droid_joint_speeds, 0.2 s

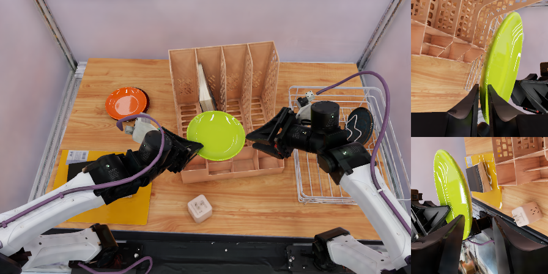R joints 19 58 52 -24 -32 62, 245 -102 260, 52 73 -45, -11 -46 -88, 35. L joints -55 58 54 -27 -23 -88, 220 50 261, 76 -42 -50, 30 -45 84, 6. Camera -172 8 961, 52 2 -86, 2 -100 -1

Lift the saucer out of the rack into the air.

[-0.87, 0.31, 0.67, -1.17, -0.24, -1.20, 0.57, 1.00, -0.57, -0.53, -0.02, 0.43, 0.21, 1.00]
